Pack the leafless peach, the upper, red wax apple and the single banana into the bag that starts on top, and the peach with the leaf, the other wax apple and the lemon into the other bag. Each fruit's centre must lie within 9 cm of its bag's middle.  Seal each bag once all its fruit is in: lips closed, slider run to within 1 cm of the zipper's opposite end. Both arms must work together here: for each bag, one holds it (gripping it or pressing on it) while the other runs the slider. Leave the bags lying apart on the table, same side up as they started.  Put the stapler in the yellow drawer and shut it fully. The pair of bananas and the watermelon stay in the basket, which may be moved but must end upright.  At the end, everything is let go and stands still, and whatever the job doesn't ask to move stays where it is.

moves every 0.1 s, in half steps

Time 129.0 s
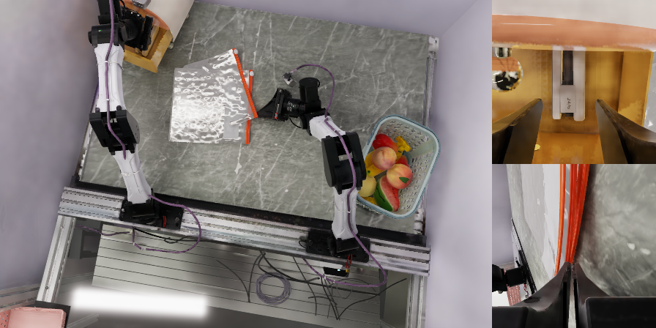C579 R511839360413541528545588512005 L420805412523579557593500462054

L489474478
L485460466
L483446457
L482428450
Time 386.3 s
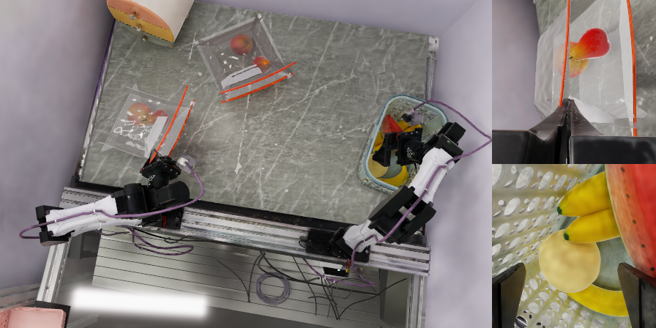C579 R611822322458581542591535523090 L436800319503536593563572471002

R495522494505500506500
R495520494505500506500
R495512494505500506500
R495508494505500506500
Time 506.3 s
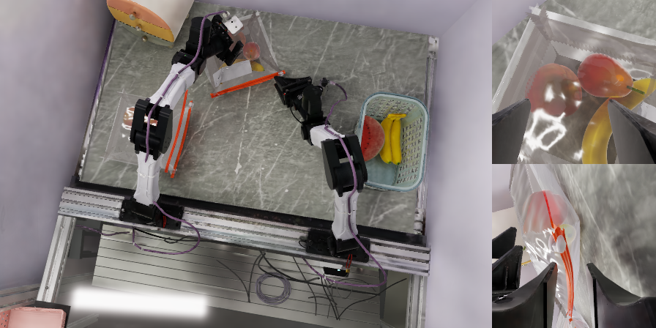C579 R528834388465538586512593464030 L494818415567546558562508422077

R520490512 L501532479487504506500
R521490514506502501500 L501532479487504506500
R524490514506504501500 L501532479487504506500
R523490515506504501500 L501532479487504506500
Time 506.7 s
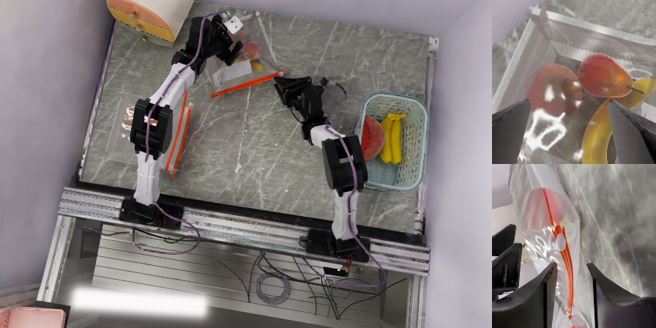C579 R528834388464538585513593464030 L494818415567546558562508422077

R523490515506506501500 L501532479487504506500
R521490514506504501500 L501532479487504506500
R512492511504504499500 L501532479487504506500
R504494507 L501532479487504506500
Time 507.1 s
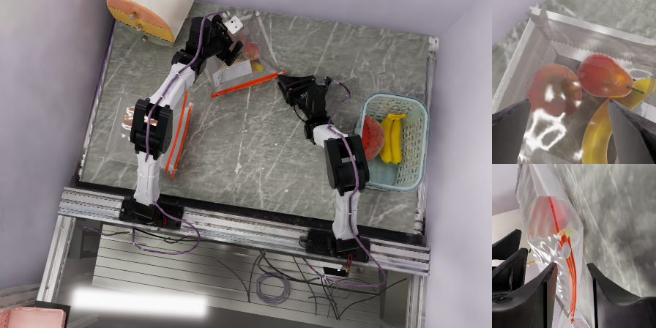C579 R531833389466536587512593466030 L494818415567546558562508422077

R498496504 L501532479487504506500
R501498504 L501532479487504506500
L501530479487504506500
L501532479487504506500
L501530479487504506500
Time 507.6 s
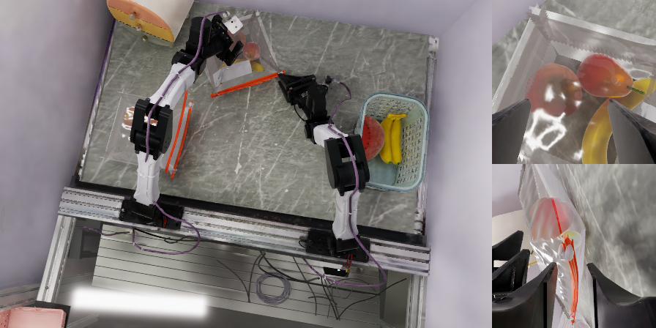C579 R532833390466536587512593466030 L494818415567546558562508422077

L501532479487504506500
L501532479487504506500
L501532479487504506500
L501532479487504506500
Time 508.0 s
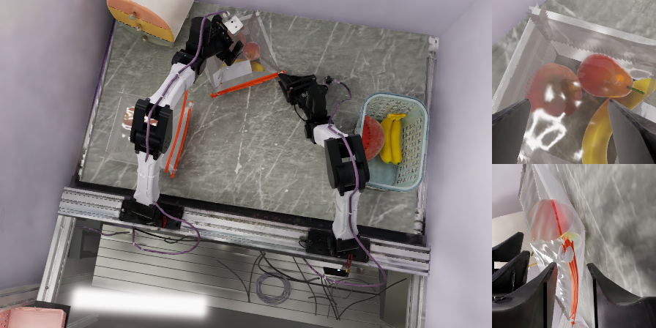C579 R532833390467536587512593466030 L494818415567546558562508422077

R500500500500500500494 L501532479487504506500
R499500498500498500494 L501532479487504506500
R499500498500498500489 L501532479487504506500
R499500498500498500489 L501530479487504506500
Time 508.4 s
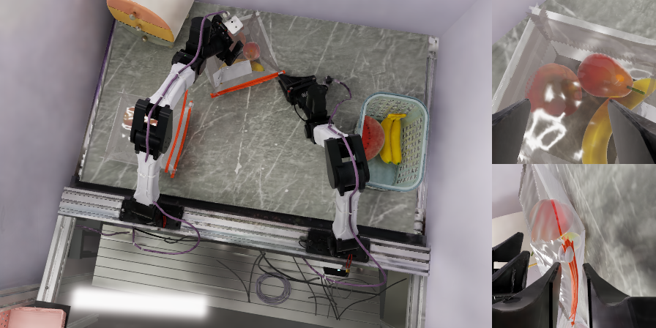C579 R532833390467536587512593466020 L494818415567546558562508422077

R499500498500500500489 L501532479487504506500
R499500498500500500491 L501530479487504506500
R499500498500500500493 L501530479487504506500
R500500500500500500494 L501530479487504506500
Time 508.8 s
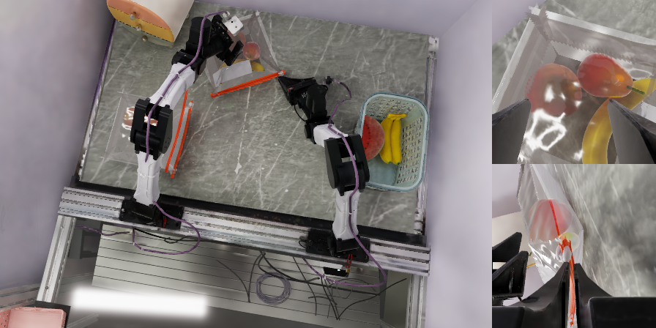C579 R532833390467536587512593466005 L494818415567546558562508422077

R500498500501500502495 L501530479487504506500
R498496501 L501530479487504506500
R498496501 L501532479487504506500
R498496501 L501532479487504506500
R500496500 L501530479487504506500
R500496500501500502504 L501530479487504506500
R500496500 L501530479487504506500
R500496500 L501530479487504506500
R500496500 L501532479487504506500
R500496500 L501530479487504506500
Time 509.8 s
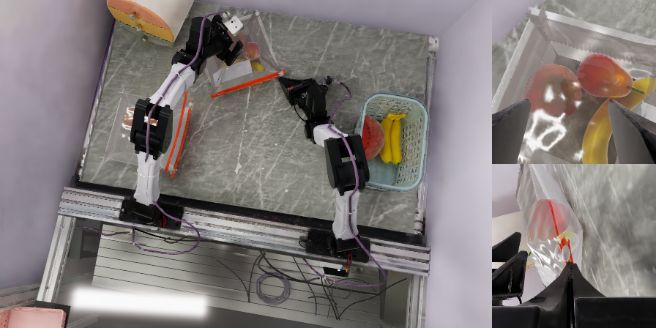C579 R532833390467536587512593466000 L494819415567546558562508422077

R500496500 L501530479487504506500
L501530479487504506500
R500506497 L501530479487504506500
R502510496 L499530480487504506500
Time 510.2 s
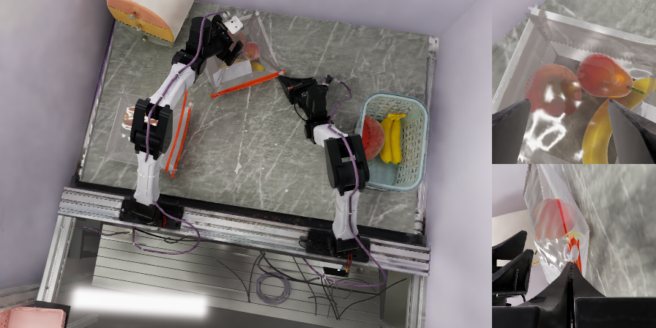C579 R532832390466534588512594469000 L494819415567546558562508422077

R502510496 L501530479487504506500
R502510496 L501530479487504506500
R502510496 L501530479487504506500
R500510497 L501530479487504506500
R500508497 L501530479487504506500
R500504497 L501530479487504506500
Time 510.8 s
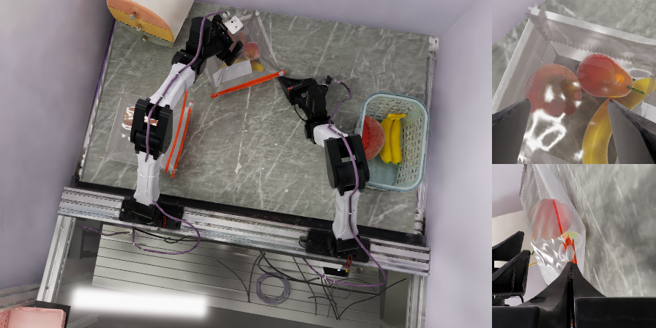C579 R532833390466535587512594467000 L494819415567546558562508422077

L501530479487504506500
L501530479487504506500
L501530479487504506500
L501530479487504506500
L499530480487504506500
R500498500500500500526 L501530479487504506500
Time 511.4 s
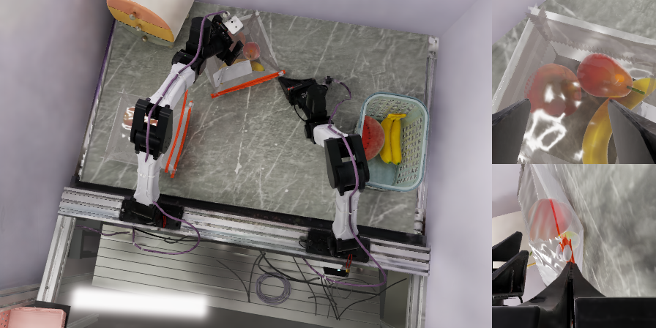C579 R532833390466536587512593466002 L494819415567546558562508422077

R500498500500500500526 L501530479487504506500
R500498500500500500521 L499530480487504506500
L501530479488504504500
L501530479487504506500
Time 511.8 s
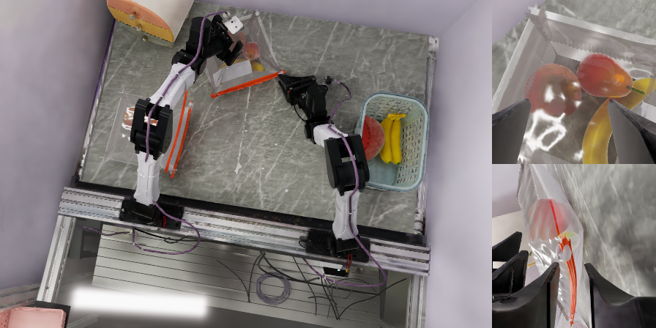C579 R532833390466536587512593466026 L494819415567546558562508422077

L501530479487504506500
L501530479487504506500
R503496503 L501530479487504506500
R505496506 L501530479487504506500
R509496508 L499530480487504506500
R508496509 L501530479488504504500
R505494509 L501530479487504506500
